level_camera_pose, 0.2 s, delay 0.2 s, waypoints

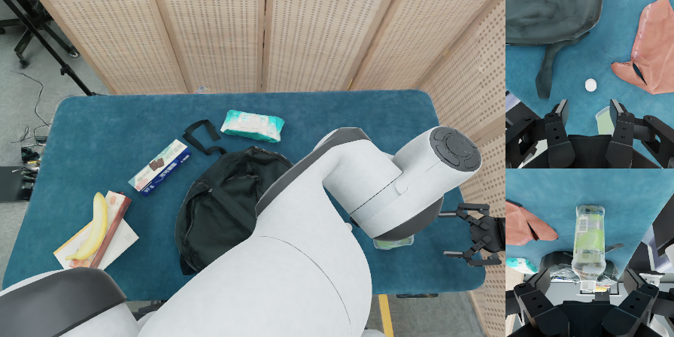R 475 697 105, -81 57 10, -10 2 -99, 85. L 260 641 156, 1 100 0, 68 -1 73, 50. Camera 856, -1 93 38, 100 1 0
R619674276419557510490502401085 L565660289501600500568499573050

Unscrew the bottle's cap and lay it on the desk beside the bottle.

R619674276419557508490500400085 L563659288500600500568501574050
